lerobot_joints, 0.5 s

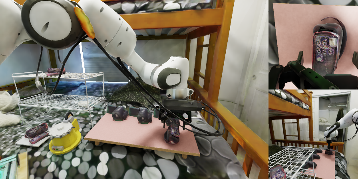R joints -13 44 3 -83 -2 128 -50, 711 -127 126, 0 0 -100, -66 75 0, 88. Camera 217 -471 509, 57 77 -30, 80 -60 -2
{"j1.pos": -12.5, "j2.pos": 43.9, "j3.pos": 3.3, "j4.pos": -82.5, "j5.pos": -2.2, "j6.pos": 127.7, "j7.pos": -50.4, "grip.pos": 100}

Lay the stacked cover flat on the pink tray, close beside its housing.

{"j1.pos": -13.0, "j2.pos": 43.5, "j3.pos": 3.8, "j4.pos": -82.9, "j5.pos": -2.6, "j6.pos": 127.4, "j7.pos": -50.3, "grip.pos": 100}
